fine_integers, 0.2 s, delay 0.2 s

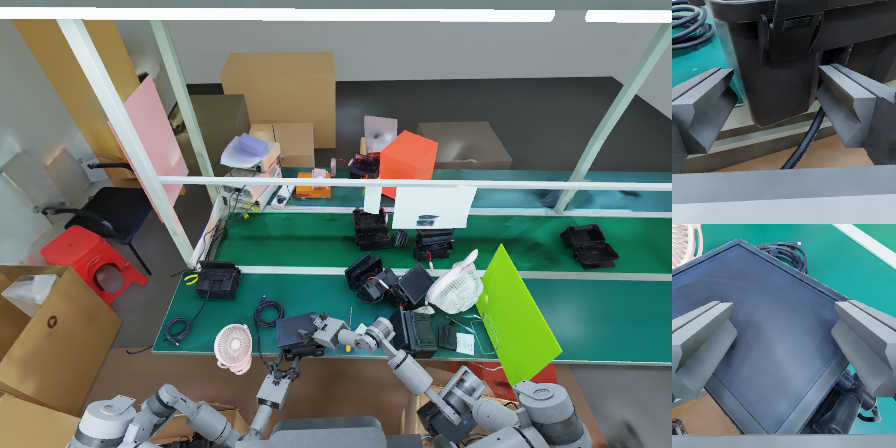R 510 84 163, 52 59 -62, 78 -63 5, 61. L 440 162 32, 91 -27 -32, -28 -96 0, 53. Camera -114 -7 1389, 69 -2 -73, -4 -100 0
51038,8373,16262,-22992,-11252,-11426,6114,43973,16196,3152,23977,-3457,17255,5338

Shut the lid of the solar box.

50160,8155,15620,-22806,-11223,-11739,6220,43999,16188,3158,23971,-3434,17253,4596
